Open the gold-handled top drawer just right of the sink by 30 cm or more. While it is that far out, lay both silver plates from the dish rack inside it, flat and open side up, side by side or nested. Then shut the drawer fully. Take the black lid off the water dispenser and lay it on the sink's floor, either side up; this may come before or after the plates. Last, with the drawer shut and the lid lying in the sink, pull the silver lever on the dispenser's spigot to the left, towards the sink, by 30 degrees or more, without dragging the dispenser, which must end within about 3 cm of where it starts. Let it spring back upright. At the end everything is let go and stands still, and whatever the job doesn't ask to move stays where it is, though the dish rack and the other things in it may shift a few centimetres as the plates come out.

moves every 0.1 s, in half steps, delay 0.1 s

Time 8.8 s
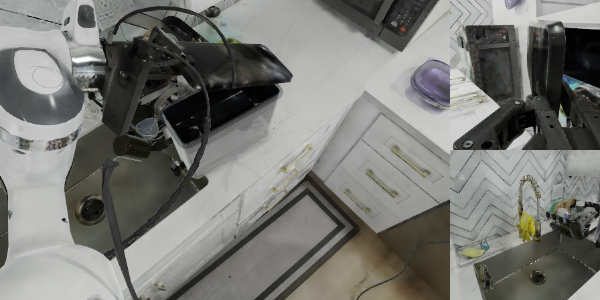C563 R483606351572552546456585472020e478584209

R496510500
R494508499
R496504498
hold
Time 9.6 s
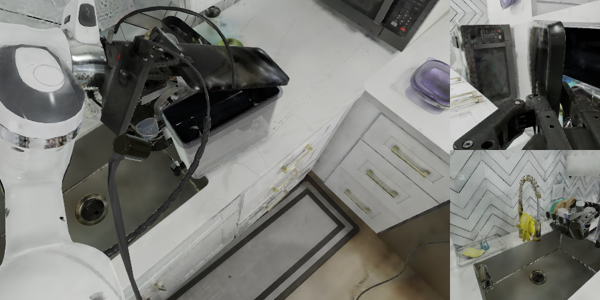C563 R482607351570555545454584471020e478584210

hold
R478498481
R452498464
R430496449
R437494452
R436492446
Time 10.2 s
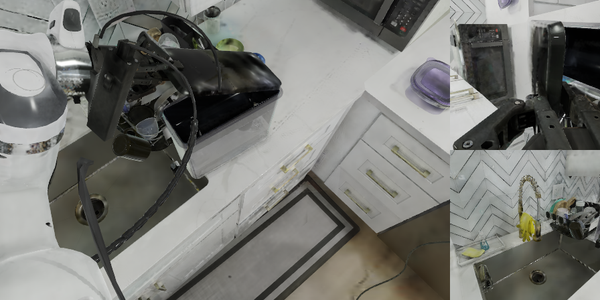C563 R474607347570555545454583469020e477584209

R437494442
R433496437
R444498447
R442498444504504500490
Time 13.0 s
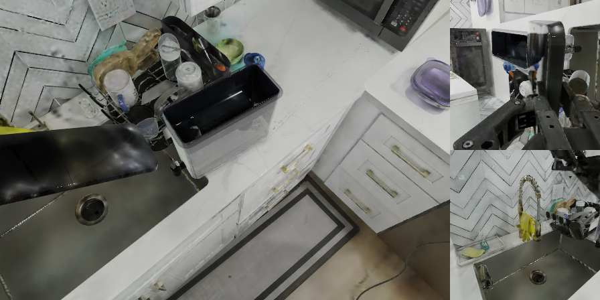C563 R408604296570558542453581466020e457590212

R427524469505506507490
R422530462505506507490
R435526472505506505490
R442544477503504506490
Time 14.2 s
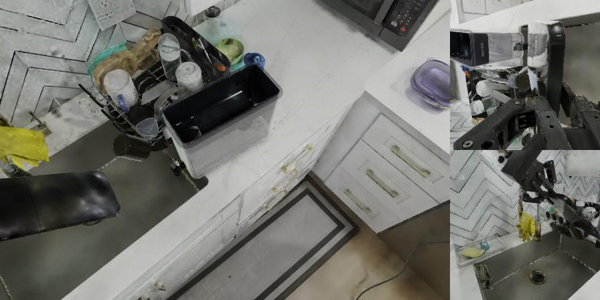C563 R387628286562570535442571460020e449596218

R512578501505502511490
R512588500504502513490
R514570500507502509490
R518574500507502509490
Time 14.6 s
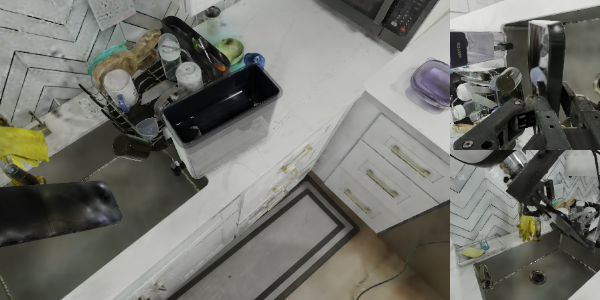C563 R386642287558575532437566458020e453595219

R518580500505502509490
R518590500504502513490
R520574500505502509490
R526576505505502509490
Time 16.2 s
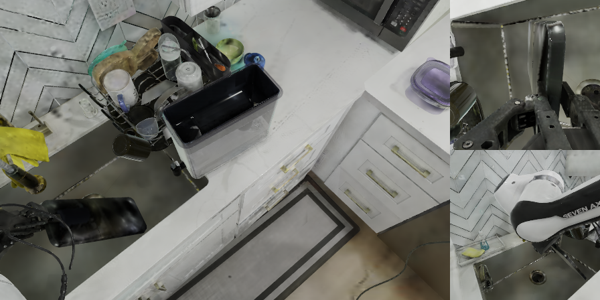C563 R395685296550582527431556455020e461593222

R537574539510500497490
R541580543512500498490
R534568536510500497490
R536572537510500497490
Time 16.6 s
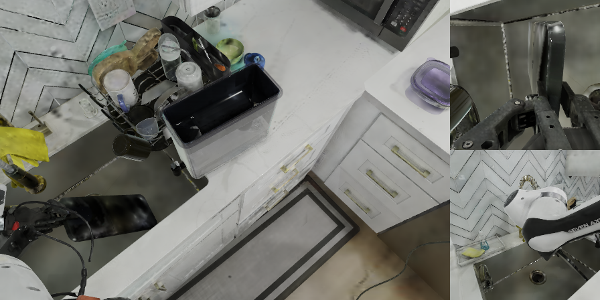C563 R401696301551581528432558456020e462595226

R536574537510500497490
R537582541510500499490
R532568534510500499490
R527572528510500499490
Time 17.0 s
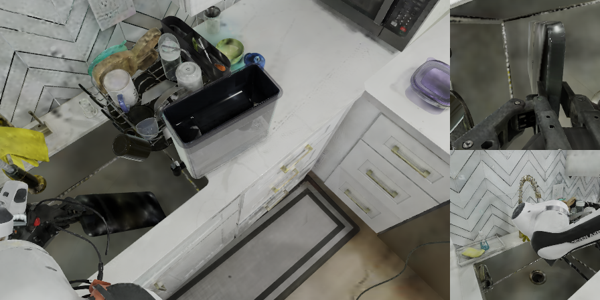C563 R406706306552580529433560456020e461598231

R522574521510500499490
R512576514508500499490
R507576507508500501490
R485574494508500501490
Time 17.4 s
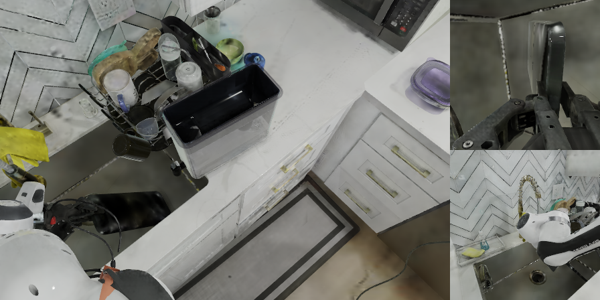C563 R408715309553580529433560457020e461601235

R464570481508500501490
R445570469508498501490
R434572466508498501490
R445564473
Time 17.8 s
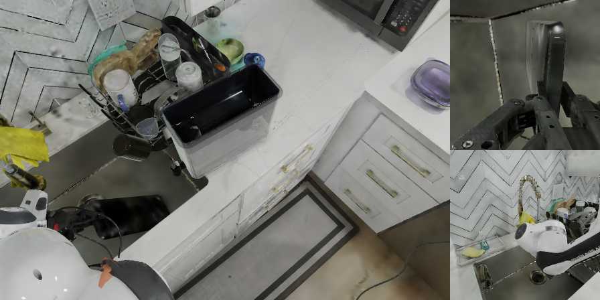C563 R405723306553579530433561458021e458605238

R443580473499500506490
R441592470497502510490
R445592473497502512490
R441606468494502513490
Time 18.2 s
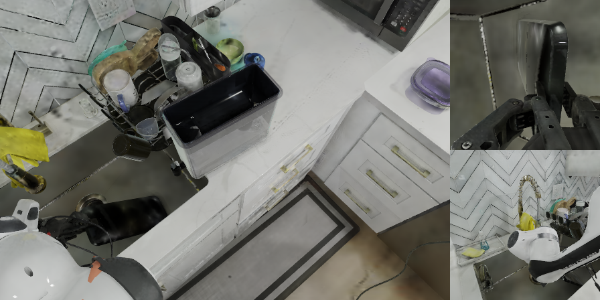C563 R399728303553579532433562458023e454608239

R440618466492500515490
R445614469492500515475
R445622469492502517474
R449626471492502517473
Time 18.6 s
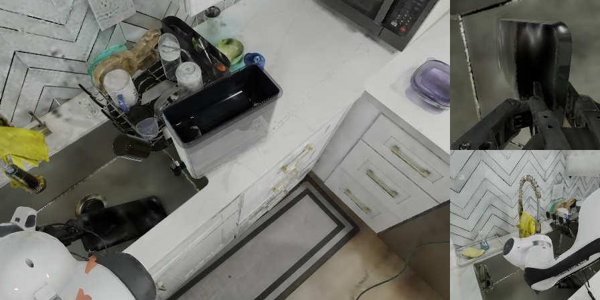C563 R392736299550581530431559457028e450614242

R457616476494502517472
R464612479494502515471
R470604484494502513470
R472600484494500513469
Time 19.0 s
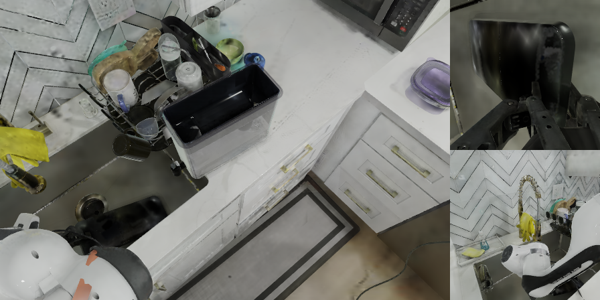C563 R387746296547584527429554456031e447620245

R476596485494500513468
R478590485494500513467
R482580486497502512467
R485572488497502510490
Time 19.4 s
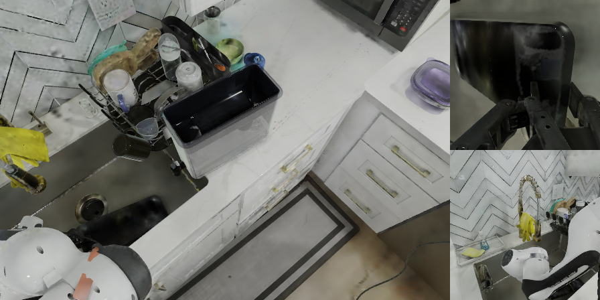C563 R385754295544586526427551454034e446624247

R487566488499502510490
R487564488499500510490
R487564488499500510490
R487564488499500508490
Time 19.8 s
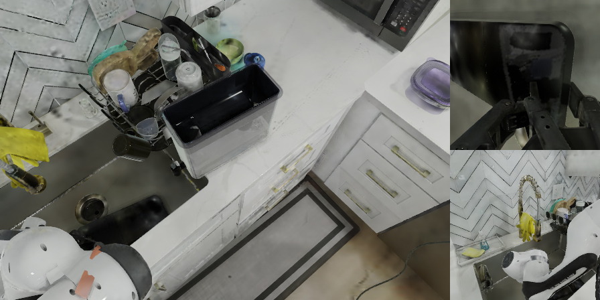C563 R384757295543587525426550454035e445626248

R487558490499500508490
R489552491499500508490
R489546491499500508535
R491542491499500508535
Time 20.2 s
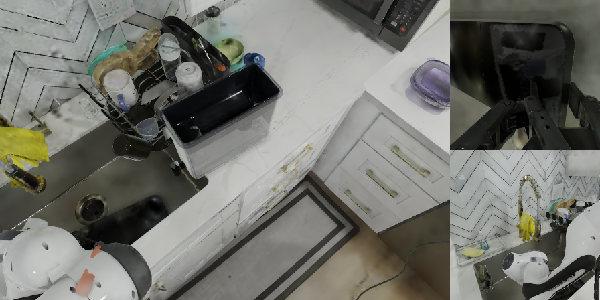C563 R384759294543587524426549454035e445628249

R491540491499500508535
R493538491499500506533
R501524494502500502524
R500506498504500500514
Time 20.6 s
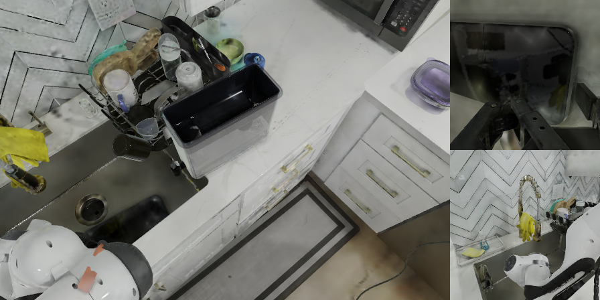C563 R383765293540589522424546453060e444629249

R498490502506500499505
R498484504
R500484504
R505486505
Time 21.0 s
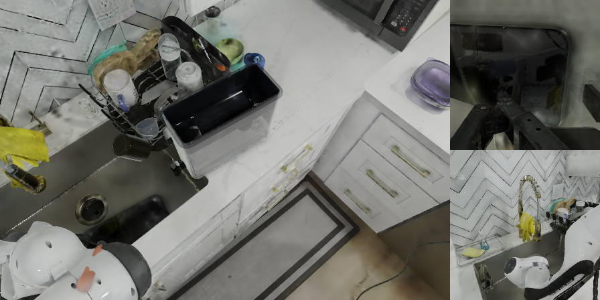C563 R382766293539589523424546454069e444630249

R507488505
R510492503
R510494499
R508498497
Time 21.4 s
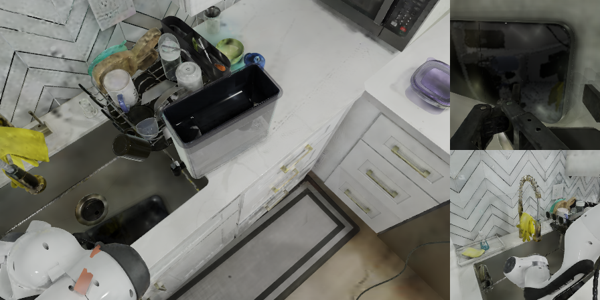C563 R382765294540588524424547455069e443630249

R507500495
R505500495
R502500496
hold
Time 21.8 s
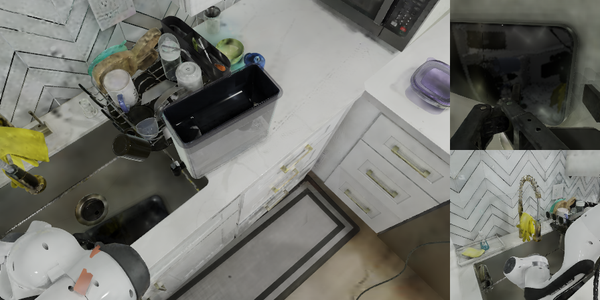C563 R383765294540588524424547455069e443629249

hold
hold
R485480490
R472462480
R480418479
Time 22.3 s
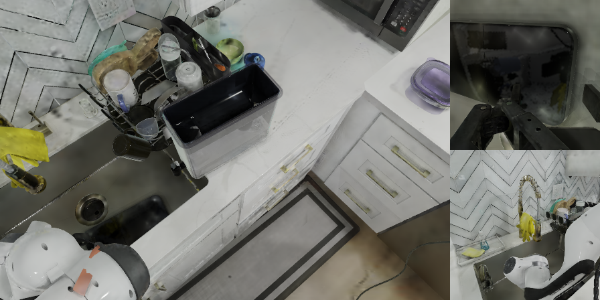C563 R382764293540588525425547454069e444628248

R495378479
R514350484
R532334486
R550334490492500501469
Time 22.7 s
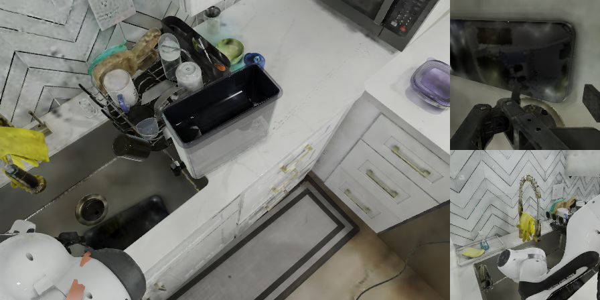C563 R380748292541587527424549456069e446620244

R560340489490500501469
R573348493488502500471
R579356494488504502481
R587362495486504502491
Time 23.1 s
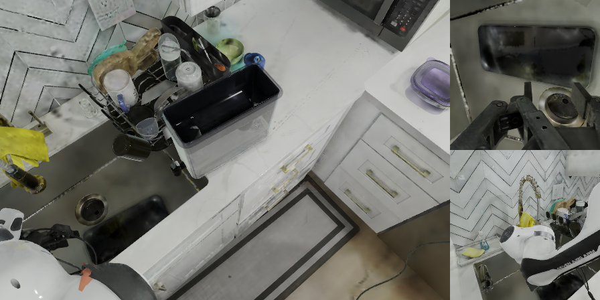C563 R389721293542588524424548457037e456603234

R591364495486504502500
R593366498485504504500
R593366498485506504500
R599372500487506506500
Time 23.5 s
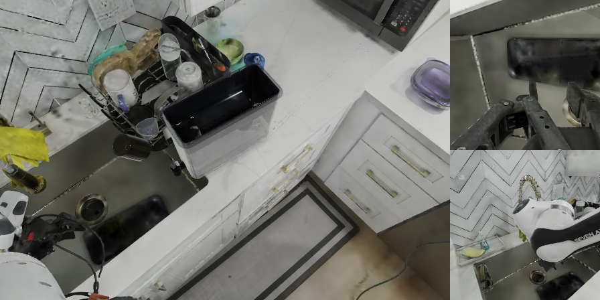C563 R401704294542589518422546458037e464593224

R602376503487508508500
R598402504488510513500
R592424503490510515500
R588444505490510515500
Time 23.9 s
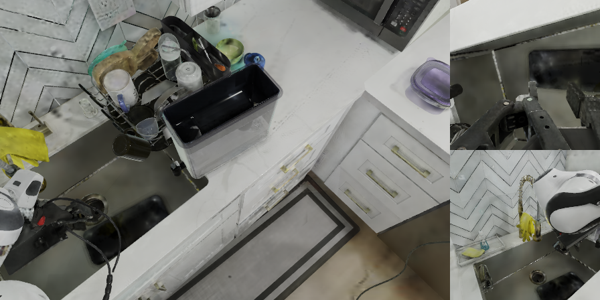C563 R416686295541591511418542461037e470586210

R562464504492506513500
R559478509494508517500
R563486512493510521500
R572488517495512526500
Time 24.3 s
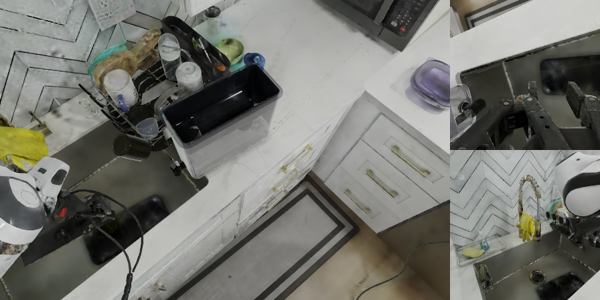C563 R430680296536593504413536467037e473583200

R558492519495510522500
R560498522497510522500
R560506522499512524500
R568514523499514528500
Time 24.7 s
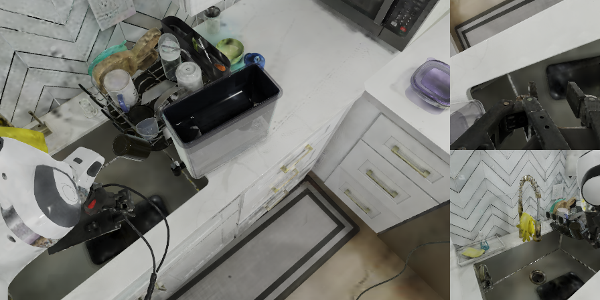C563 R440679297530595500408529474037e475582195

R556512521499512524500
R560514524501512524500
R559518526501514526500
R567522529500516528500
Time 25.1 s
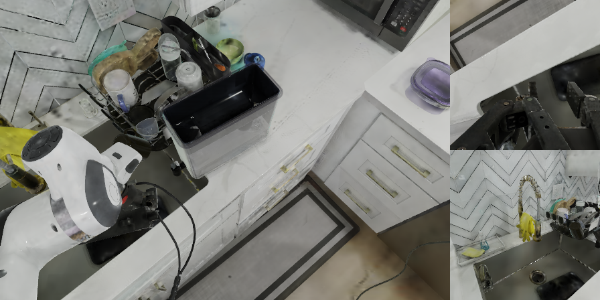C563 R452681299520598496403519483037e477582193

R553518525501512524500
R557520527501512524500
R559520530503514525500
R569522531503516527500
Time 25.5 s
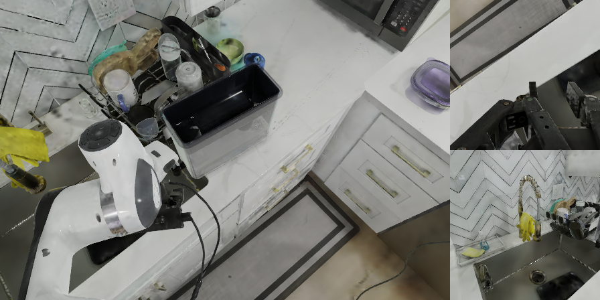C563 R463684301510599493401509493037e478581193

R557518529503512523500
R561520532503512523500
R560524536503514525500
R568528539503518527500
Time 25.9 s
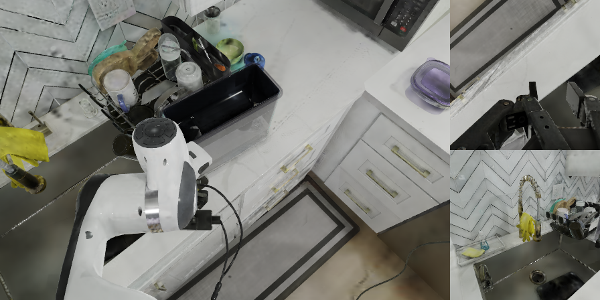C563 R475686302498600492400498504037e481581194

R556526539503514523500
R561530542503514523500
R563534546505514523500
R572536549507516525500
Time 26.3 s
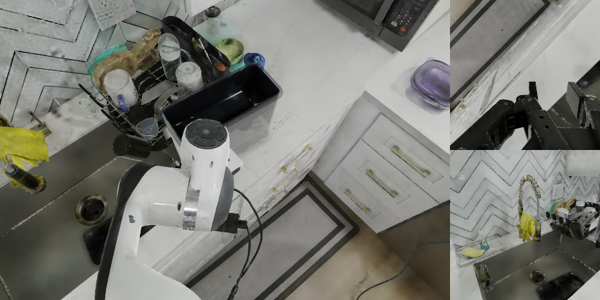C563 R485689304487599493402488514037e483581196

R561530548505512521500
R564532550507514521500
R566534555509514521500
R575536560511516524500
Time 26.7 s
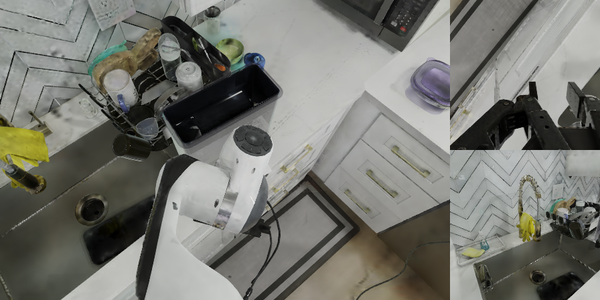C563 R495693306478597497405479523037e487582200

R564530554510512519500
R569534557510514517500
R573536562512516518500
R581540564516518520500
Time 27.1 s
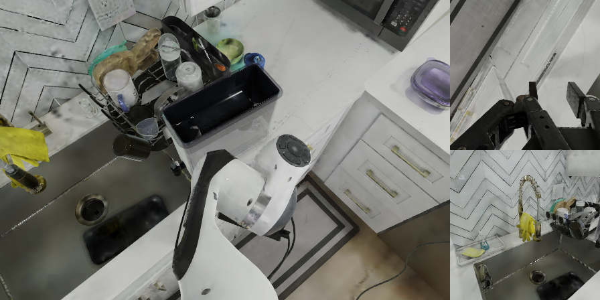C563 R504696309470595501409471530037e490583204

R569536559514512516500
R573540560514514516500
R577542562516514516500
R584546567518518516500
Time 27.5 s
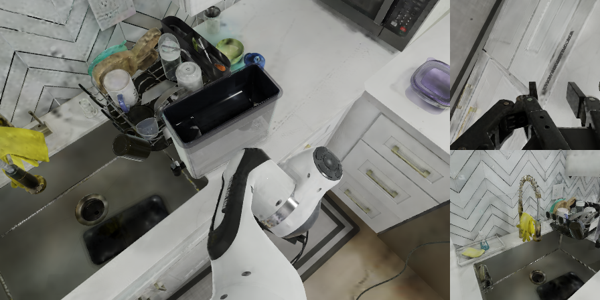C563 R515701313462592510416461537037e495585210

R573540558516514514500
R577544560517514512500
R579548562521516513500
R586552567523518513500
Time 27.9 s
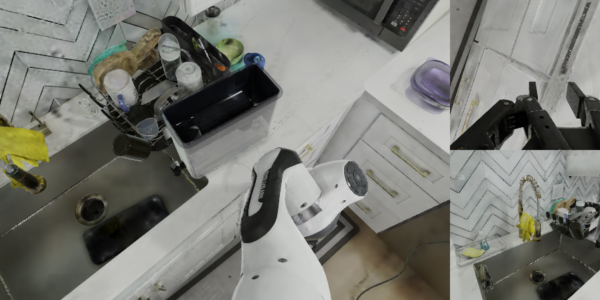C563 R524705317457589519422454541037e499587215

R575546558519514510500
R579550558519514510500
R581552563523516511500
R589556565525518511500
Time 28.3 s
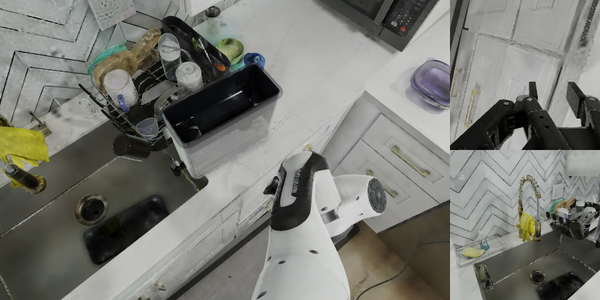C563 R534711322454583531430444544037e505591221

R578550556521514509500
R582554557521516507500
R585556561523518509500
R591558566527520509500
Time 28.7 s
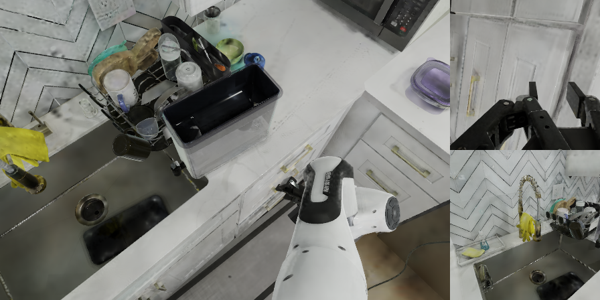C563 R543715325453578541436438545037e510595225

R578552556521516507500
R580556556523516507500
R581558561523518509500
R589560565527520509500
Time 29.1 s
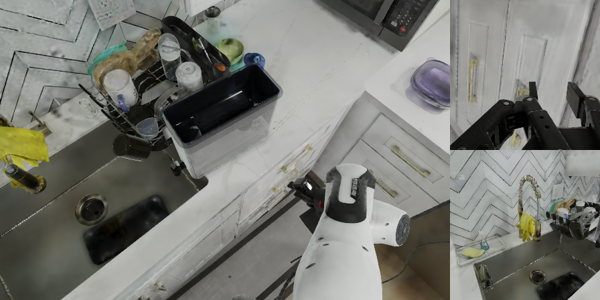C563 R554721330454570554445430544037e518601229

R576554556523516509500
R575560560523516509500
R572562565525518511500
R572562571527520513500
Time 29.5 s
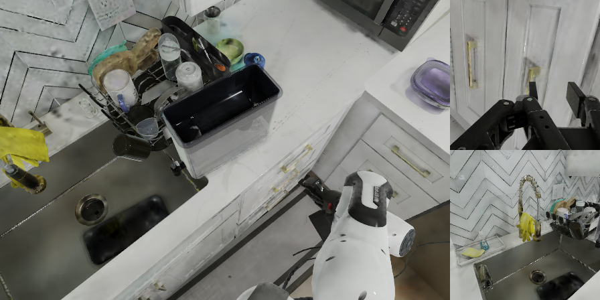C563 R563727335457564563451424543037e524607232

R561556562523516511500
R541556562519512512500
R523550561515510510500
R511544560513508510500
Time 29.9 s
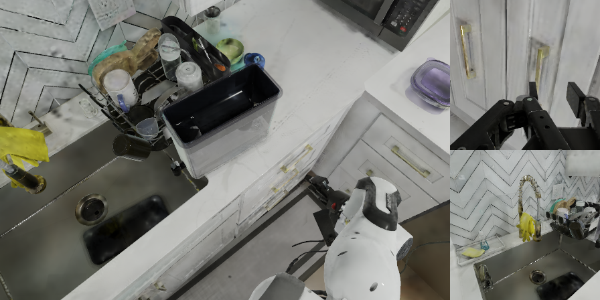C563 R569734341459557571459418541037e531615236

R505540555513506508500
R508538549511506507500
R511534542509506505500
R513532538509506505500
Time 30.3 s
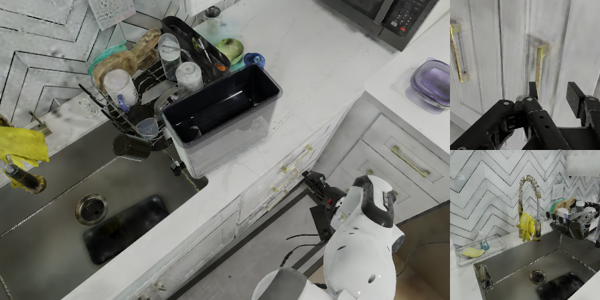C563 R567737346458554573463416540037e533620238

R514530534510508503500
R512530534510508503500
R512530532508508503500
R513528528508506503500
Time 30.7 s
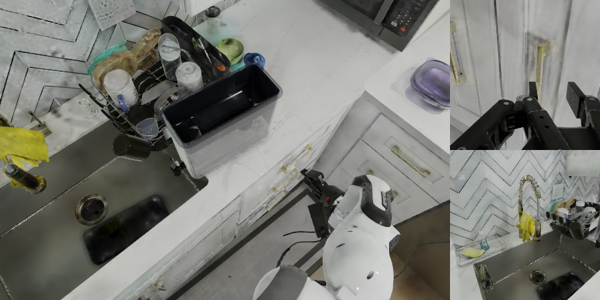C563 R567739348458551575466415539037e534622239

R515524524506506501500
R518522520506504501500
R518520518506504499500
R516518518506504499500
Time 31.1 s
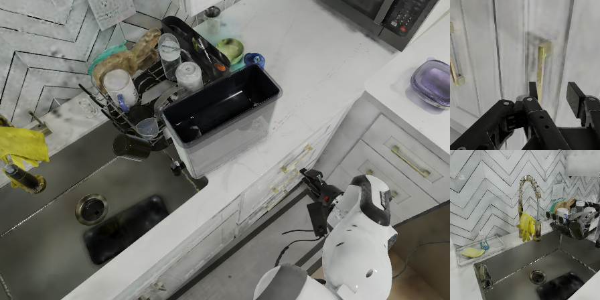C563 R567740349458551575467414539037e534624240

R516518516506504501500
R514518514
R513516510
R507508505
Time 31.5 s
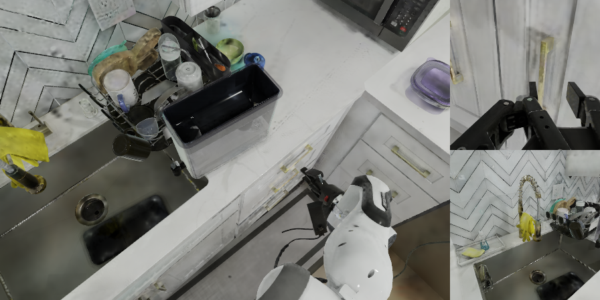C563 R568742351459549577467413538037e536626240

R504502502
R500496502
R498494500
R496494500
